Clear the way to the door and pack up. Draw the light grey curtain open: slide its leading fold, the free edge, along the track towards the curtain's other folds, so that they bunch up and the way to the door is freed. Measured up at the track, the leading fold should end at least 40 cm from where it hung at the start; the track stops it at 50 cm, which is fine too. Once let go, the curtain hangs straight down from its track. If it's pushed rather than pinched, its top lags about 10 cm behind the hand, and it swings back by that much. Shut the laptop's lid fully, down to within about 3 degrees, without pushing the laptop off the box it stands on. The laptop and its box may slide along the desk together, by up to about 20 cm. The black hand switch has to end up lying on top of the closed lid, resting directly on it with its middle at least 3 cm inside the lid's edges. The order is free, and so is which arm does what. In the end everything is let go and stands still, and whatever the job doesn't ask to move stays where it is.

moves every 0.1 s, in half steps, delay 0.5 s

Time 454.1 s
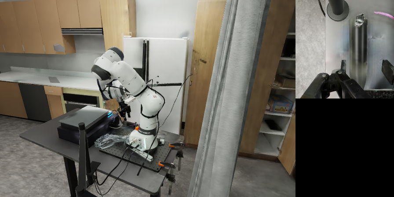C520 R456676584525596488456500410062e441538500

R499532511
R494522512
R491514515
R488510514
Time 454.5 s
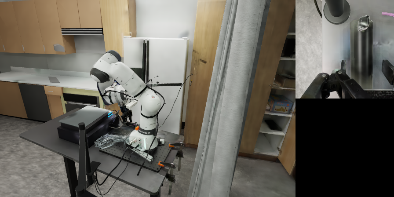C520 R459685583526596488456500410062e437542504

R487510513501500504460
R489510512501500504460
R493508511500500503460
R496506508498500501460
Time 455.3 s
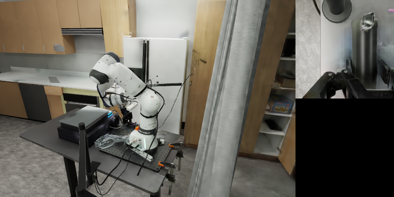C520 R460689583525596488456501410044e435545506

hold
hold
hold
R498474501
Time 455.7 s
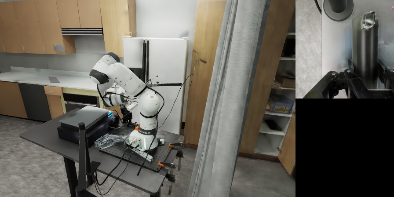C520 R459689584525596488456500410040e435545506

R498446501
R500418500
R499396493
R498388481
R499386470494504499490
R503418462494506499490e567432462
R506450459493506501490e555444479
R510478458493506501490
R513490462492506499490
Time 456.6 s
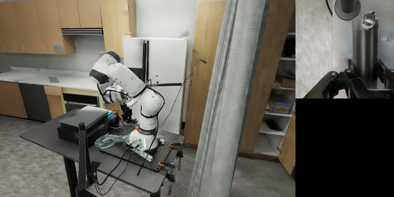C520 R459680588525596491458502409040e436543503

R514490466493506498490
R512488470495506497490
R507490474496504498490
R502492480
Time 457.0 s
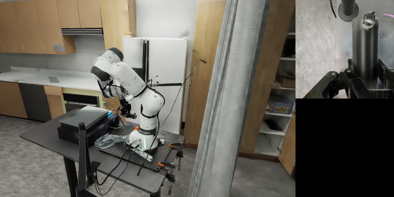C520 R457669588524597491458502409040e441537497

R500496487
R499498496
hold
R502500506
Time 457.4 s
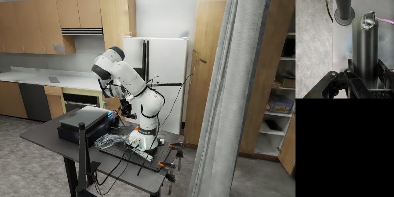C520 R459669586525596489457501410040e443536497

R502500506
R502500506
R502500506
R502500506
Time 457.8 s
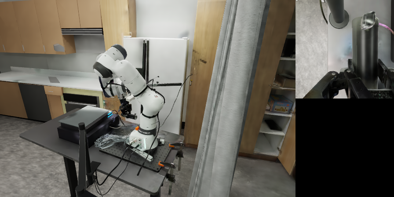C520 R459668583524596487456499410040e446533496

R502500506
R502500506
R502500506
R502500506
R502500506
R502500506
R499500506
R498500504
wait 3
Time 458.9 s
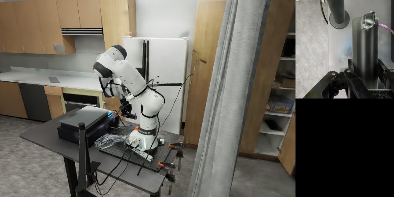C520 R459668583525596488456500410040e445533496

hold
R483458501
R467414501
R445378498
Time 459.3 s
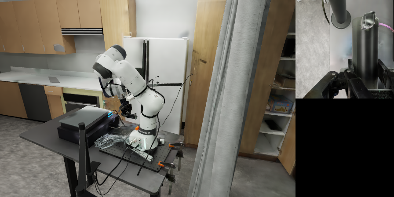C520 R459668584525596488456501410040e445533496

R427364492
R404376479
R393390472
R397416470e517496463
R406434472499504496490e508500475
R418448474499504496490
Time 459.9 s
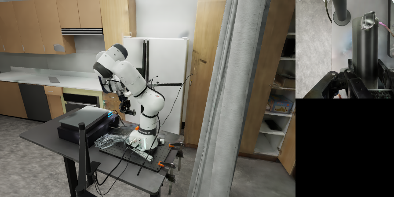C520 R455657585525596489457500410040e448532491

R445464480499504496490
R444474481
R434480478
R420482474
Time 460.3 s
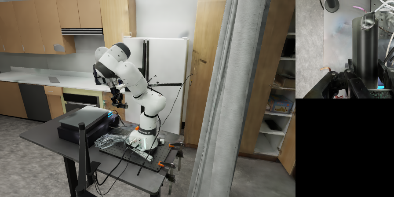C520 R438642583523597489457500410040e452530484

R437486479
R432490482
R429496485498506497490
R417498482496506498490
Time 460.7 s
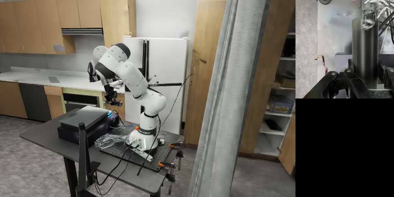C520 R427636580523597489457500410040e452531482

R430498487497506500490
R423498484
R417498482497506502490
R403498478497506502490
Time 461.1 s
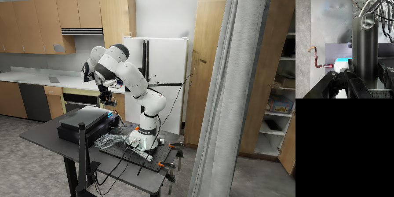C520 R417634577525596490458501409040e451532481

R419498482496506501490
R416504485496506501490
R413510487496506501490
R416512491497506502490
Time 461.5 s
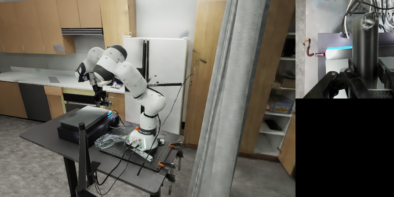C520 R407634575526596490458502409040e448533483

R415528496497506502490
R416540501497504502490
R436534503497504502490
R443544509496506501490
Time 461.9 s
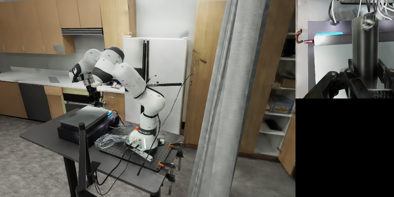C520 R395635572526596490458502409040e444537484

R444550514497506502490
R450550512495506504490
R456548509497506502490
R465538505498506504490
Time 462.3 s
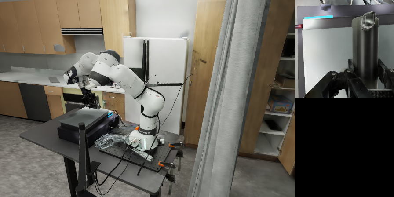C520 R385640571526596490458502409040e439542487

R471530502499504506490
R472514500498504507490
R473502498499504508490
R475502497497504510490
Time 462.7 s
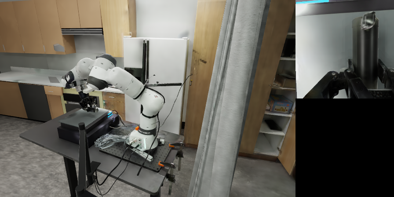C520 R380648573527596489458502409040e433548490

R476502499499504508490
R476502499499504508531
R476502499499504508530
R478502497498504507530
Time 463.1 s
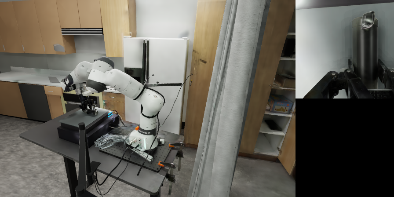C520 R379653574529595489458503409040e431552491

R483502498498504507521
R489500499498504504512
R494498499
hold
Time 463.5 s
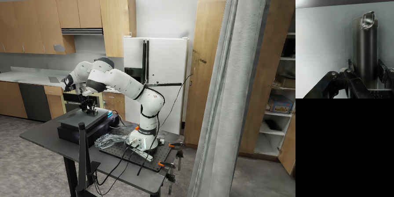C520 R378653574528595489457502410045e431552492

hold
hold
hold
hold
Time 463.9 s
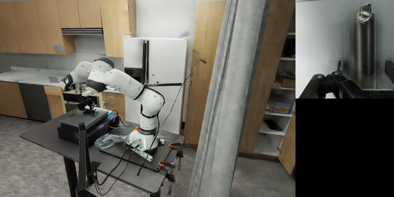C520 R376653574525596488456500410070e431552492

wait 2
R503464498
R503432498
R517392492
R530360483
R548340474
R559334465
R552380469
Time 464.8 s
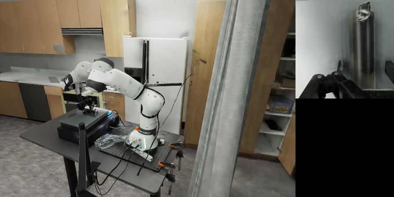C520 R375652574525596488456500410070e431551492

R543432473e550446488
R536478481e532466495
R534502488499500493500
R530506489499498493500
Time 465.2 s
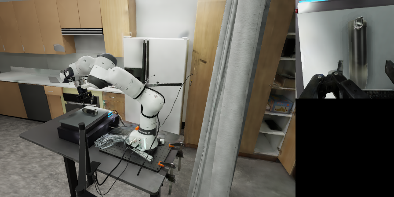C520 R376635574524596488455500411070e435545491

R525506490501498494500
R518502491
R509498493
R504494499
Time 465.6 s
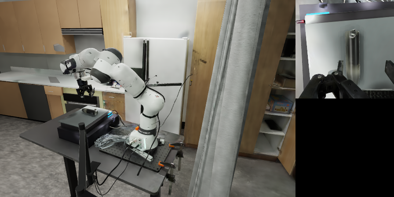C520 R379622572522597487455499411070e441538490

R500494503
R499496506
R499498506
hold
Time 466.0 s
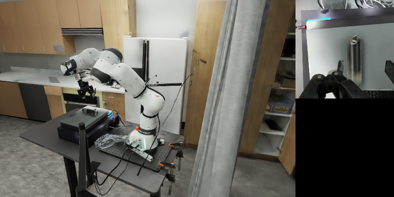C520 R382623570525596488456500410070e442538489

hold
hold
hold
hold
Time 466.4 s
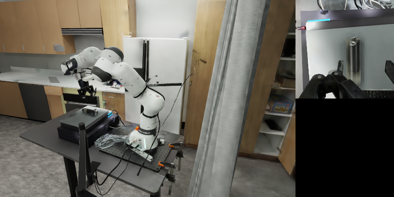C520 R382623570524596487456499410070e443536489

hold
hold
hold
hold
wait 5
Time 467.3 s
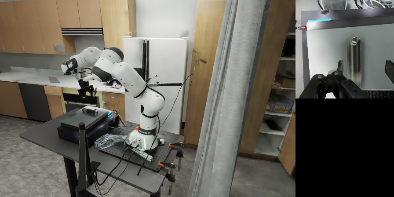C520 R383623570524596488455500410070e443536489

done
